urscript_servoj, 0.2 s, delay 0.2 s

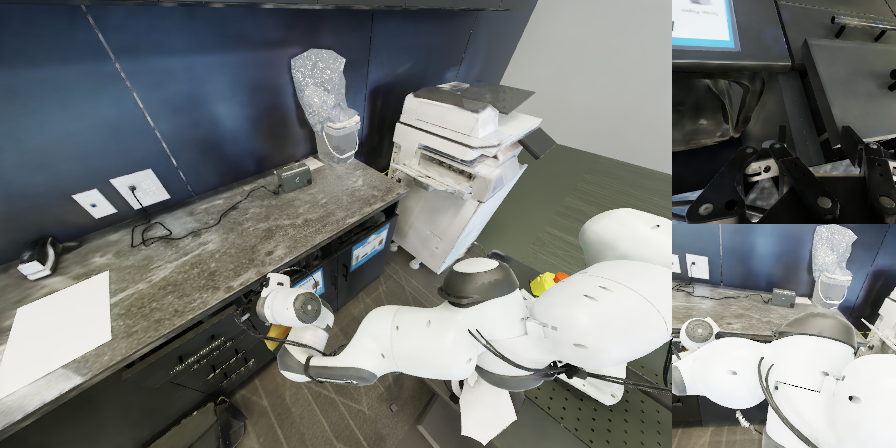R joints 69 93 -45 -53 56 177 22, 670 589 -54, 69 32 -65, -23 95 22, 56. Camera 236 571 637, 53 -47 -70, -66 -75 0
servoj([1.2042, 1.6283, -0.7794, -0.9302, 0.9690, 3.0896, 0.3766])
rq_move(94)

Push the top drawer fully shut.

servoj([1.0314, 1.7532, -0.8543, -0.6091, 0.2312, 2.9786, 1.1779])
rq_move(96)
